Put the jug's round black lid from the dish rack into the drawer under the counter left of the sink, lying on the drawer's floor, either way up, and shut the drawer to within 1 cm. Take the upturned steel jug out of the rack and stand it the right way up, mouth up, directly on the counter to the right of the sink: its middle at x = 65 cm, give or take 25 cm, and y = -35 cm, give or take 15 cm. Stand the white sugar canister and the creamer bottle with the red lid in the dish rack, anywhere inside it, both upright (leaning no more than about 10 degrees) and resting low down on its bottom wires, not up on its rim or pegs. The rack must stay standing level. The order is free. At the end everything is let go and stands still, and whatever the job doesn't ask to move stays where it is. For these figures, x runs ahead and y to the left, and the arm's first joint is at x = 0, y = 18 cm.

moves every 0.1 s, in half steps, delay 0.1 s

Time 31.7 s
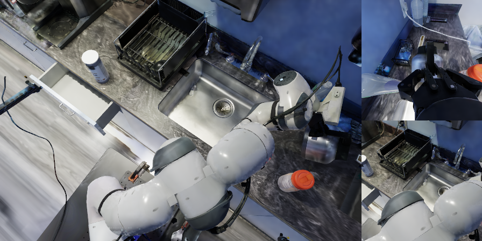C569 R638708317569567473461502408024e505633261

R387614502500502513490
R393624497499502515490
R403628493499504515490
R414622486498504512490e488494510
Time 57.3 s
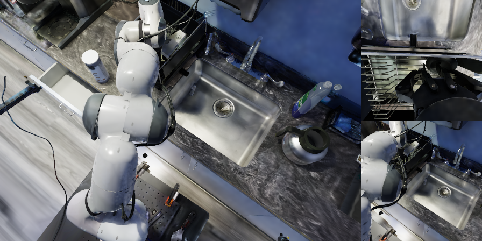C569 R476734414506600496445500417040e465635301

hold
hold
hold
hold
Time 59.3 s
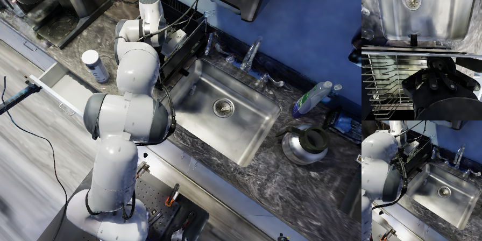C569 R476734414506600495445499417000e465636301

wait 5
R498482499
R498466499
R497446497
R496430494
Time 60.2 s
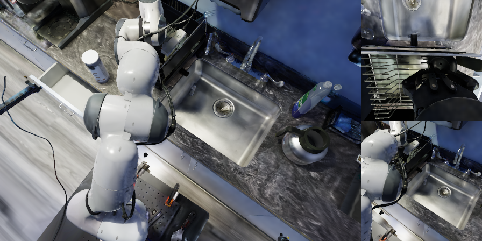C569 R476732414506600495445499417000e465636301

R495420490
R493414485
R495434485
R497458486
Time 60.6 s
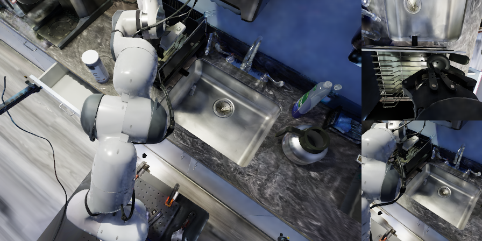C569 R476723414506600495444499417000e464634300

R498480489
R497492490
R497494490
R497494490
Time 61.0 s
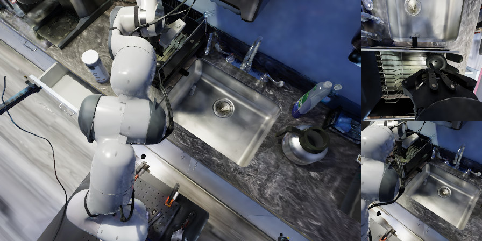C569 R475719414506600495444499417000e463632299

R499494491
R501494492
R501494492
R503496492
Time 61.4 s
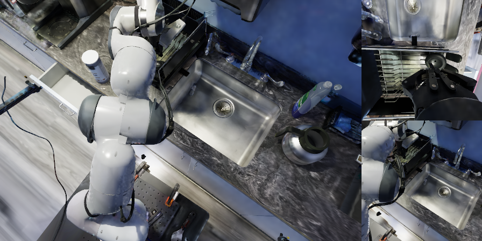C569 R475719414505600495445499417000e463632299

R502498494
hold
hold
R501502504
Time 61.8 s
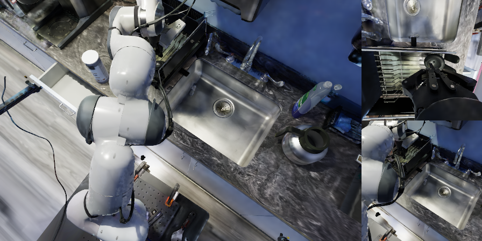C569 R475718412505600495445499416000e463631298

R500502506
R500502506
R500502506
R500502506
R498502506
R499502504
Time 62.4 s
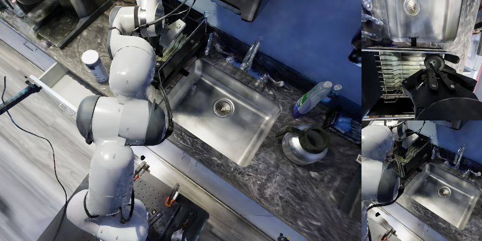C569 R475718412505600495445499417000e463631298

R499502504
hold
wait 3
R499508502499504502538
R501512503497510503538
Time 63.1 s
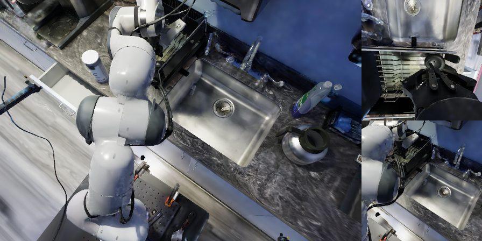C569 R475718413505600495445499417003e463631298

R503516503496514505535
R504518506494518504525
R504516508494520504516
R503514510494520506507
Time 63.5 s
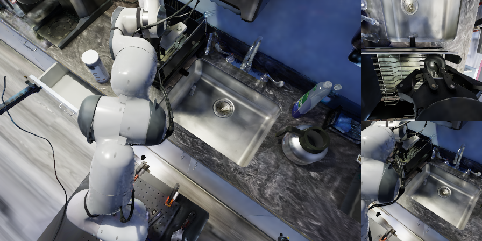C569 R476721412503600494442497419034e464632298

R502512507492522505500
R502512507491522507500
R502510507489522507500
R502512507489522507500
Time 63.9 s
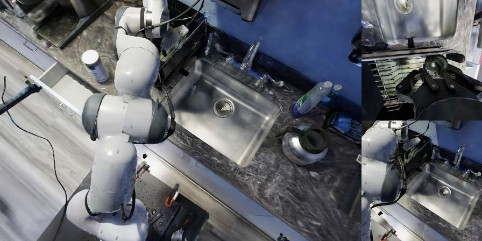C569 R476723413499600492435493424038e465635301

R502512507490522505500
R502512507492522505500
R502512507492522505500
R502510505490522505500
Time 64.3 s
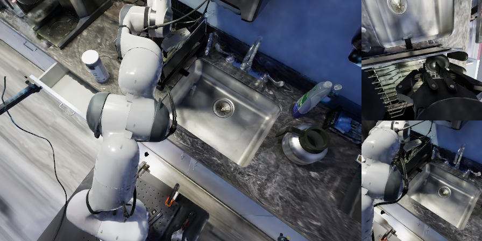C569 R476726413495599489429489431038e466639303

R502510505489522507500
R502512505489522507500
R504512506491522507500
R504512506492520505500
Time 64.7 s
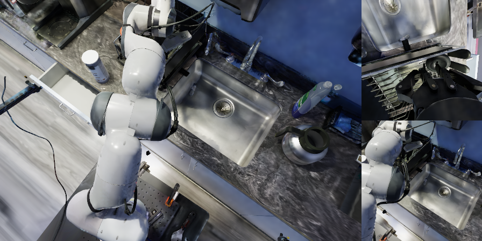C569 R476728413491599487424485437038e466642305

R502508505492516504500
R501502503493512502500
R501498503493508502500
R500494500494508500500
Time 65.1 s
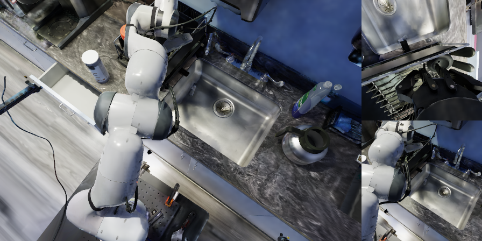C569 R477730414489598486421482441038e467645307

R500494500496506501500
R501496498496506501500
R503496499
hold
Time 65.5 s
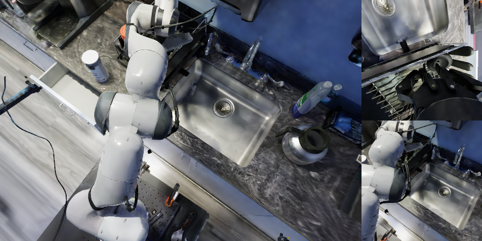C569 R477729414488598484420481443038e467646307

hold
hold
hold
hold
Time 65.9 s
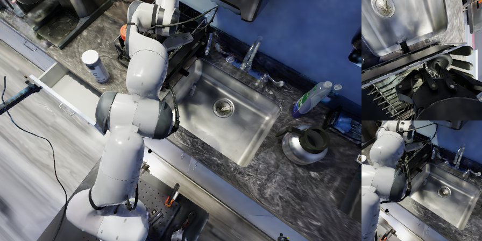C569 R477729414488598484420481444038e467647308

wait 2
R496508499
R494518498
R493524495
R491528495
R492526493
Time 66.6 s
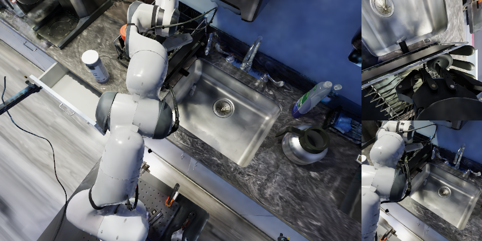C569 R476731414487598483420480444038e467648308

R491524495
R493518495
R495510496
R497506497
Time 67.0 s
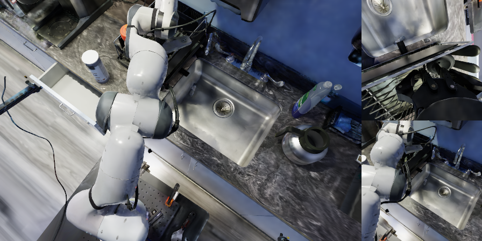C569 R475734413487598482420479444038e467648308

hold
hold
hold
R498500493
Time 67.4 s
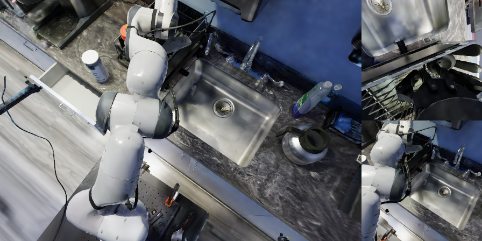C569 R475734414487598483420480444038e467648308

R499498491
R501496492
R503498492
R501500496
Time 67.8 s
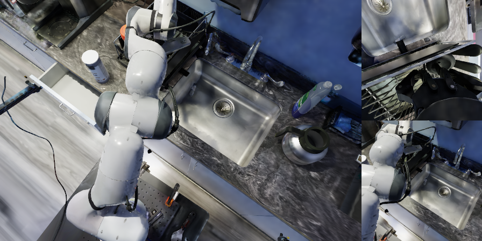C569 R475734413488598484420481444038e467646307

hold
hold
hold
hold
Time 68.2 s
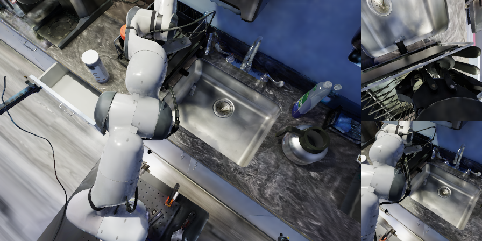C569 R475734412488598484420481444038e467645307

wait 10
R503500503500500500462
R502502505500500500462
R504502506500500500466
R503506499498500499474
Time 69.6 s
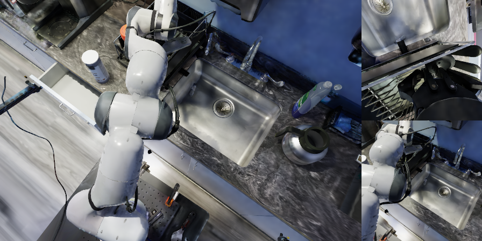C569 R476733414488598485419482444023e467646307

R500512494496498501478
R500510494496498501478
R500510494496498501478
R500510494
R500510494
R500510494
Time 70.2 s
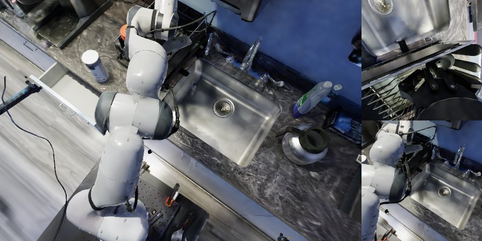C569 R476733414488598486419482444021e467646307

R500510494
R500510494
R500510494
R500508494
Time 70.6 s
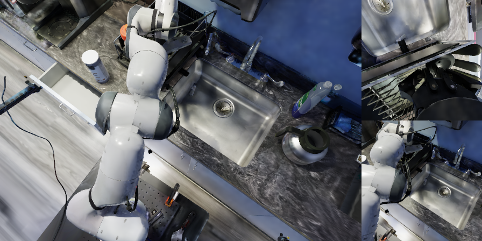C569 R476733414487598485419481444021e467646307

R501508492
R500508494
R498492495502498494490
R497476497508498490490
R496454501514500484490
R495432502522500480490
R494410500526506475490
R497396490528508474490
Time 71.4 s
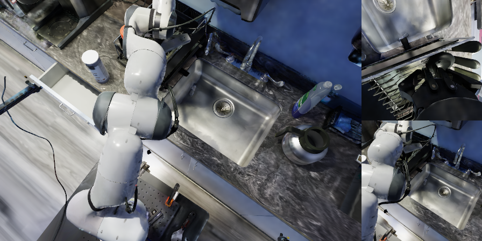C569 R475730417491599492419488443021e466643305

R500384481527514473490
R504380472526518475490
R490380456524526481490
R477382445524532487490
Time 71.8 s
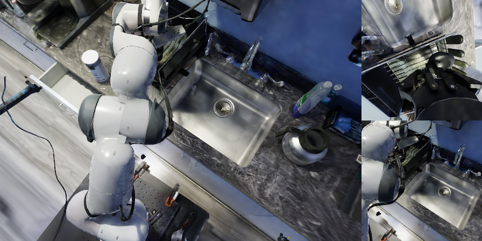C569 R474715420499600505415502448021e463631298

R437406422518538502490
R403430403515542518490
R376454389513544528490
R370470383513546530490
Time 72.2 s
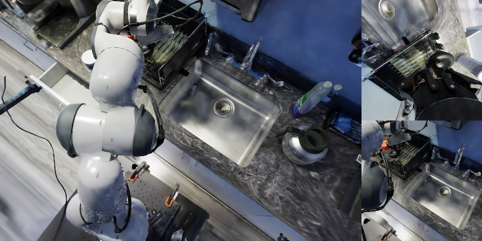C569 R463702414497599514407502464021e458619286

R370490377509548529490
R373502374508550526490
R380520374505552523490
R384532373501554520490
